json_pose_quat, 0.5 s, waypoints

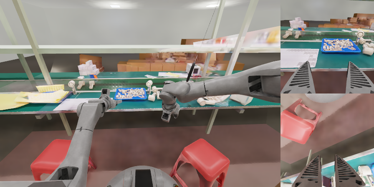R 394 -210 94, 50 -29 -82, 50 86 0, 46. L 513 221 145, 90 -2 -44, -2 -100 2, 119. Base. Camera -241 26 605, 89 -2 -46, -2 -100 0
{"right": {"position": [0.394, -0.210, 0.094], "rotation": [0.292, 0.249, 0.920, -0.077], "gripper": 0.046}, "left": {"position": [0.513, 0.221, 0.145], "rotation": [0.013, 0.849, -0.001, 0.528], "gripper": 0.119}, "base": [0.000, 0.000, 0.000]}

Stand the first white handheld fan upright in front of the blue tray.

{"right": {"position": [0.393, -0.210, 0.093], "gripper": 0.047}, "base": [0.013, 0.000, 0.002]}
